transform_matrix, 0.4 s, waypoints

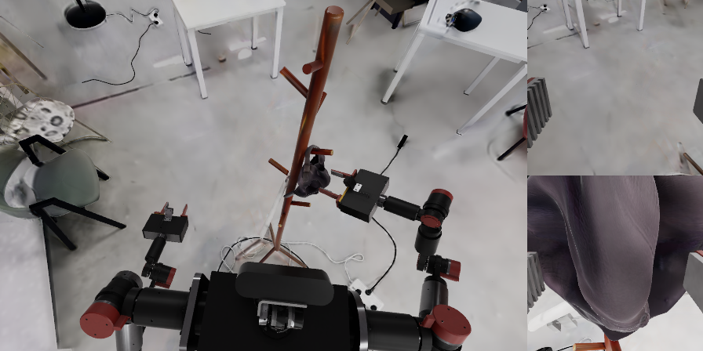R 404 -145 1229, 47 81 -34, 87 -49 4, 69. L 387 407 938, 92 0 -40, -1 -100 -2, 70. Camera -36 40 2012, 49 2 -87, 9 -100 3
right matrix: 0.130 0.873 0.471 0.404 0.318 -0.486 0.814 -0.145 0.939 0.044 -0.340 1.229; gripper: 0.069
left matrix: 0.397 -0.012 0.918 0.387 -0.022 -1.000 -0.004 0.407 0.918 -0.019 -0.397 0.938; gripper: 0.070

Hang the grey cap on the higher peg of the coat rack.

right matrix: 0.133 0.871 0.473 0.387 0.313 -0.490 0.814 -0.174 0.940 0.040 -0.338 1.243; gripper: 0.070
left matrix: 0.397 -0.014 0.918 0.387 -0.024 -1.000 -0.004 0.407 0.918 -0.020 -0.397 0.938
